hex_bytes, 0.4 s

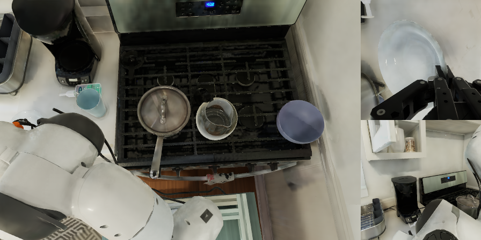R -598 884 211, 3 78 62, -6 62 -78, 6. Camera 971, 0 95 32, 100 0 0

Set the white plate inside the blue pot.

C355BF52580F8EA922FFF
